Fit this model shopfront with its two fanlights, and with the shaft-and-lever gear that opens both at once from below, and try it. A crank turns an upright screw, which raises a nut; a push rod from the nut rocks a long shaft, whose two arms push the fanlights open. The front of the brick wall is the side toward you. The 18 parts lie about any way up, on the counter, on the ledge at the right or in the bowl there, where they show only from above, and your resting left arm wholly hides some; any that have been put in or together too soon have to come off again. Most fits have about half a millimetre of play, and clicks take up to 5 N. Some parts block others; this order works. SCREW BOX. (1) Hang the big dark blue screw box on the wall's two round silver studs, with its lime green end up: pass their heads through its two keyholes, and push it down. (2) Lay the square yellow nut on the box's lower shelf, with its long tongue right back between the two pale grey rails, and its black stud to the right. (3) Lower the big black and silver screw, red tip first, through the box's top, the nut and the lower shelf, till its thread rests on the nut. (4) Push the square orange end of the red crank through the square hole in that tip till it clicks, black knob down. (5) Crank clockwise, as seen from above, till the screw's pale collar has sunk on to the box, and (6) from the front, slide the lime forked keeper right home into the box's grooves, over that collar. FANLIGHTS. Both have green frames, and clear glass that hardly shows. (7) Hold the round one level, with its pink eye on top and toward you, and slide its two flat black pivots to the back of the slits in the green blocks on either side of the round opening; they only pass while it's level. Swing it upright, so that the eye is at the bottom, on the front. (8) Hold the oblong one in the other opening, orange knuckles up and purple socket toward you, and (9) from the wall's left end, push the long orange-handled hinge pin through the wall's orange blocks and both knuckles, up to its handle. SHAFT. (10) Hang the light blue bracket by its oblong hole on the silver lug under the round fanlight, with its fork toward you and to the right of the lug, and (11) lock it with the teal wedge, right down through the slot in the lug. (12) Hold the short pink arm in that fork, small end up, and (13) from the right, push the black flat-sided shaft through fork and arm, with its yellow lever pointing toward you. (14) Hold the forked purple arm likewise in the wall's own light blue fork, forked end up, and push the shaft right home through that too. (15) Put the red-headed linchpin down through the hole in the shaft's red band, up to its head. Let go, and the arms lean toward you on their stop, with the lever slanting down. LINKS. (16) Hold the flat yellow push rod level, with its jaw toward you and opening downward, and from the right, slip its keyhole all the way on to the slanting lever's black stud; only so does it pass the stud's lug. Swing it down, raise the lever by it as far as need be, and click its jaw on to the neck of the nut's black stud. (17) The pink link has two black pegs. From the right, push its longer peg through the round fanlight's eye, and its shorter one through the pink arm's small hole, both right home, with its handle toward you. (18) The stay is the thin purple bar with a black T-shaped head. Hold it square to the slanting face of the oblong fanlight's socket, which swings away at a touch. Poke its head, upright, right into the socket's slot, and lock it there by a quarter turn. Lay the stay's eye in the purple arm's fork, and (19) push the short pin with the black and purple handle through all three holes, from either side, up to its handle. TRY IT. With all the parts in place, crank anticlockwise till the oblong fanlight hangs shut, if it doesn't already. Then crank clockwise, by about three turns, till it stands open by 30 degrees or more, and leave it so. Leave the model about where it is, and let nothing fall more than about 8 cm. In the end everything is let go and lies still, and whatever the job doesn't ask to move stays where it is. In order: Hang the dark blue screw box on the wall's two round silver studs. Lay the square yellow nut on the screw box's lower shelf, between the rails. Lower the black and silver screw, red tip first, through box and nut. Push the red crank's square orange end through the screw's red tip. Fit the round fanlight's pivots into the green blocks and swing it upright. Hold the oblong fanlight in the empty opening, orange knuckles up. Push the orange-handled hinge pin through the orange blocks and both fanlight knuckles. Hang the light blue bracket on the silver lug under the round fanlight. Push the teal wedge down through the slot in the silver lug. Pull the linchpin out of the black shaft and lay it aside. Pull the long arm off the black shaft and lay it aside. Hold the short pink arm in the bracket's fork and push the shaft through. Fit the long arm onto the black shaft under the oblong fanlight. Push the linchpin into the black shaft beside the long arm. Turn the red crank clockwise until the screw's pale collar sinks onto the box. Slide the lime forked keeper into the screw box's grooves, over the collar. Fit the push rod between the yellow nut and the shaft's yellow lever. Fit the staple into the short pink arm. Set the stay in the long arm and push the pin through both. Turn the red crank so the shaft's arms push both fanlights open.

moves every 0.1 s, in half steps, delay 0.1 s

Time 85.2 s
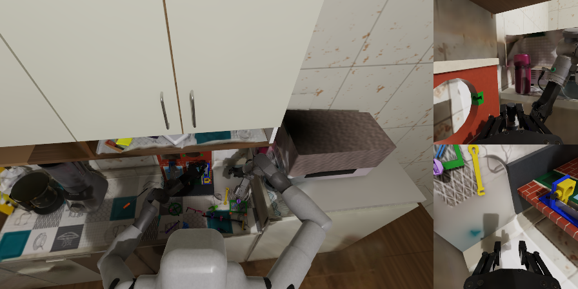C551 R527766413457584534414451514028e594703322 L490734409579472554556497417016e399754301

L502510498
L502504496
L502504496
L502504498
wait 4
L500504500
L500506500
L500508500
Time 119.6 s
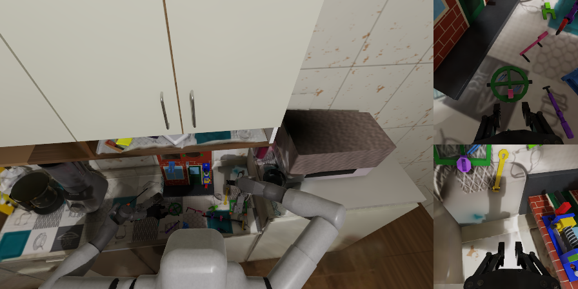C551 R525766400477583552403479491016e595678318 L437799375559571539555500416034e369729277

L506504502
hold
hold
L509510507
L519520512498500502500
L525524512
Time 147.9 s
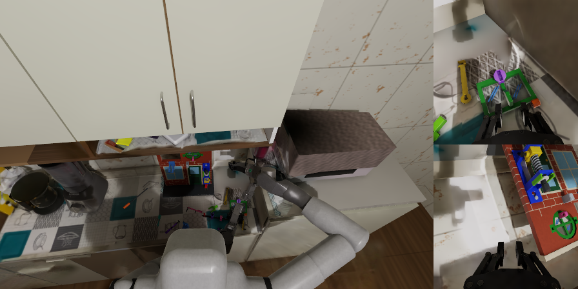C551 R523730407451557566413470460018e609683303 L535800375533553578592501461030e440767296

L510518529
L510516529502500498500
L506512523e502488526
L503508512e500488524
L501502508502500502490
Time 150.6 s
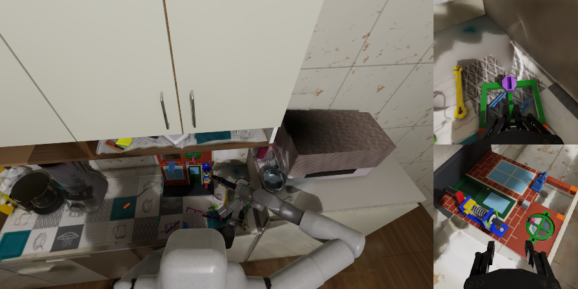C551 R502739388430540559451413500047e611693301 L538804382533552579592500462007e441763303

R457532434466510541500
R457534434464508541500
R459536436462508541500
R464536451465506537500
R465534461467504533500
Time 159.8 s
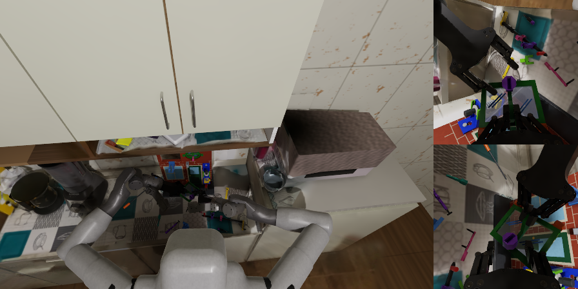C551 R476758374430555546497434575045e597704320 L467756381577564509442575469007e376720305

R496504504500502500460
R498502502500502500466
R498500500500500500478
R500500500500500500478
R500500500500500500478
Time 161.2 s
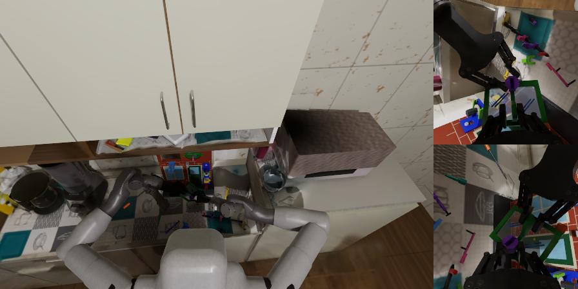C551 R474759375431555546497434575023e596704321 L467755381577563509443576468018e375719305

L474486498
L468480497
L466478499
L464478499
L476488502
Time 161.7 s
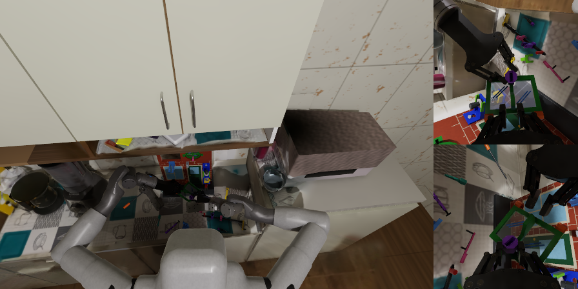C551 R474759375431556546497434575023e596704321 L461750380578563509443576469018e373717303

L488498503
L494504499
L494504499
L496504500
L496504500
L496504500
L496502500
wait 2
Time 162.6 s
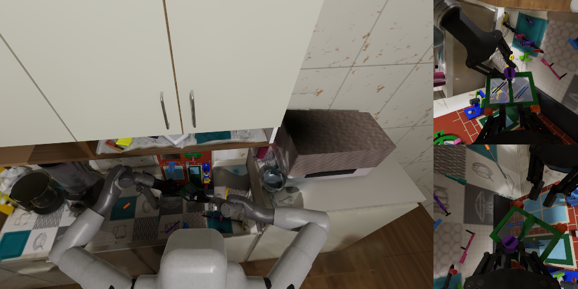C551 R474759375431555546497434575023e596705321 L459749380577563509442575468018e372716301

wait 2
R506518495500496500490 L490504503496492500519
R511536491 L480508504490484501519
R525568486496492500490 L463512505482470498512
R530584480496488500490 L453518508478462498500
R536588483494492498490 L443524507474458498500
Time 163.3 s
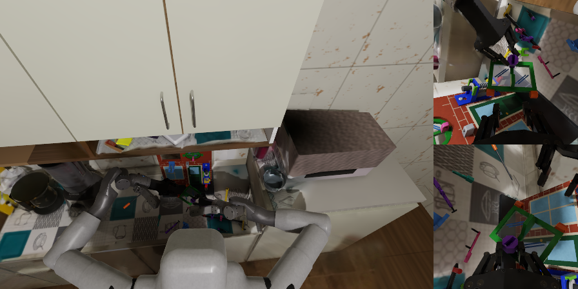C551 R477767373428555542493433574023e597706319 L453751382575564516450572452036e370715297

R528576482496492498490 L443526507472456496500
R521556488 L437530509472456496500
R517542489496498500490 L437534507470458493500
R509520493 L433538508470456493500
R504510498 L425542510470456493500
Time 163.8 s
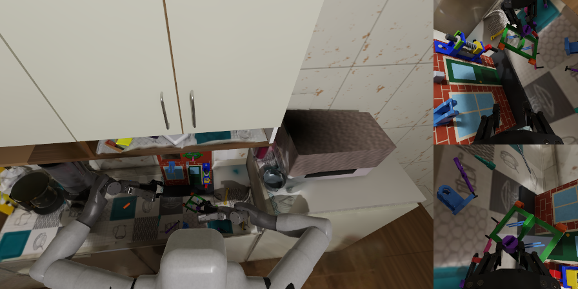C551 R482782370426556537488435575023e599710317 L435759384569567529483554418036e366711288

L419546507470456493500
L413550507470456493500
R498502496 L405554502470456493500
R498502496 L400558502470454493500
L392564497472456494500
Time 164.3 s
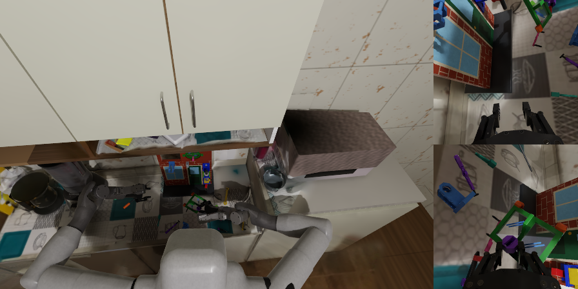C551 R483782370426556538489435575023e599710317 L412772386560571537523529407036e364709283

L386566494472456496500
L382568490472456498500
L387564486474460500500
L389566479474460504500
L396566477474458504500
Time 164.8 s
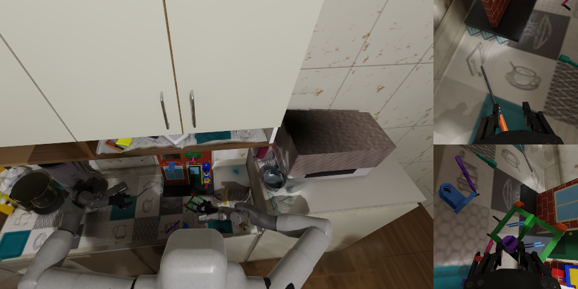C551 R483782370426556537488435575023e599710317 L386787383548578539554508416036e364709281

L422558475477462506500
L444546475479468508500
L481538490488484505500
L503532508
L511522509
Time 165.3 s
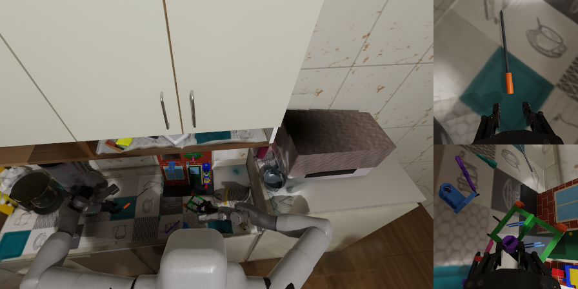C551 R483782370426556537488435575023e599710317 L371799379534587536574499433036e365711282

L504508504
hold
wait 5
L505506506502496500500
L511514511502492502500
L517518507
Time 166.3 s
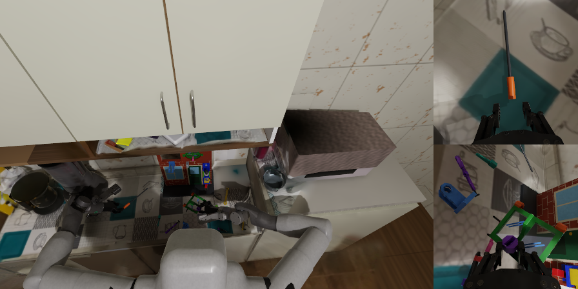C551 R483782370426556537488435575023e599710317 L372802381533587538576500435036e365712283

L515518507
L509520507
L507522507
L508518505500500500486
L506514504500500500486
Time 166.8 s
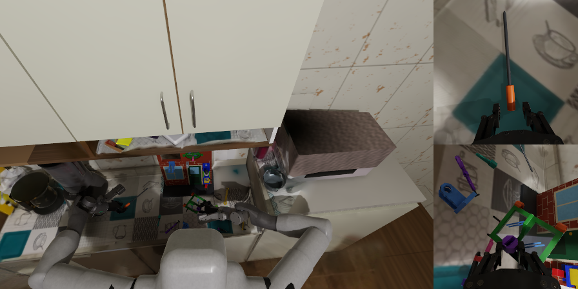C551 R483782370426556537488435575023e599710317 L375806383532587538576500435034e366715286

L504510502500500500469
L502508500500500500476
L500504498500500500489
L500504498498500500489
L500504498498500500489
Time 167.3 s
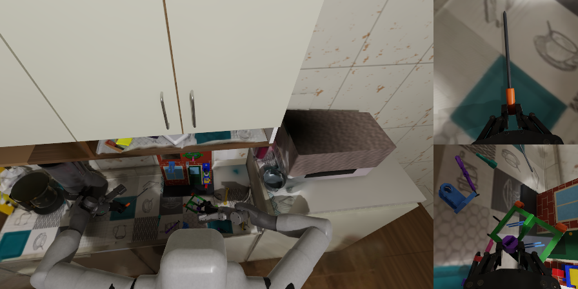C551 R483782370426556537488435575023e599710317 L375807384532586539576501435012e367716286

hold
L500504498
L500504498
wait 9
R487480509501504508490 L500486498
R472462518502510518490 L500470498
R451434532503516530490 L502458504506504501490
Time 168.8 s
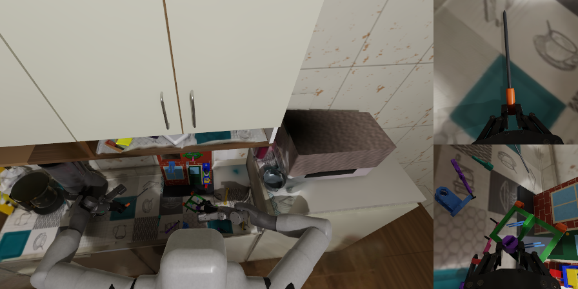C551 R480778372424551541495434575023e598712318 L375806383532587537576500435012e366715286

R438416541503520538490 L503454510512506499490
R430402544502520542490 L506454523524516502490
R430400544502518542490 L507452533536524505490
R428398542504518543490 L509442539542526508490
R428400542504518545490 L506432545544526508490
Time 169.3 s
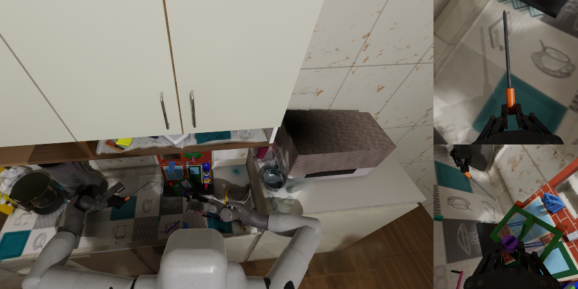C551 R464756382419523554530437571023e591719321 L377795389536578551567517427012e365712282

R428406540504516547490 L508418549545524510490
R432412544506516549490 L506410551545522514490
R450442540506512543490e429560506 L506398551545524514490
R469470538505510537490e438556497 L506390553545522514490
R490496543502508522490 L498386550547518518490
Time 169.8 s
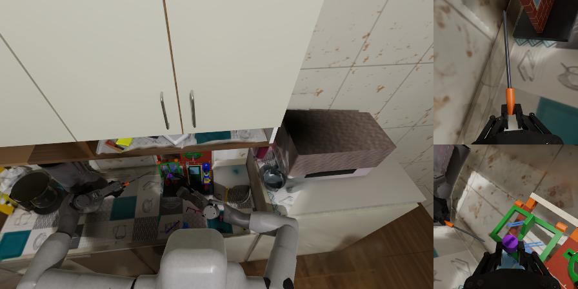C551 R448733393426484565564454562023e575731326 L379770404543555571543557430012e364709280

R496504542501504510490 L500382548549516518490
R501502540 L498380544547516518490
R499502534 L497380540546514520490
R502500522 L497382534548510520490
R503498510 L502388528548510520490
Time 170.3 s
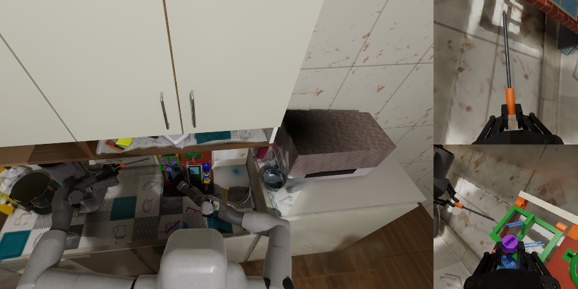C551 R447734400427480566567457561023e569735326 L379743414545532583523586454012e364708280

R502498504 L503402516548508520490
R502498504 L505412510549506518490
R502498504 L512444497539504515490
R500496504 L515464491533502513490
R500498502 L519484490519502510490
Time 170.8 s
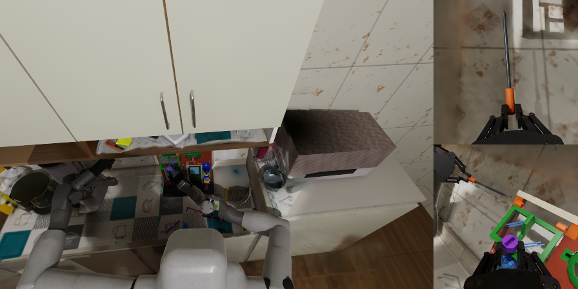C551 R447734401428480566567457561023e569734326 L380722417547504588505600493012e364707280

L523496494510502505490
L526498496
L530502499
L520500498
L508500499
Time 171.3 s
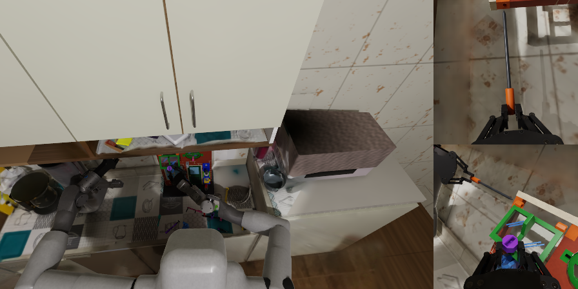C551 R447734401428480566567457561023e568734326 L387721416548499588501600501012e364707279

L500500498
hold
R501500506
R503500512
R501498508
hold
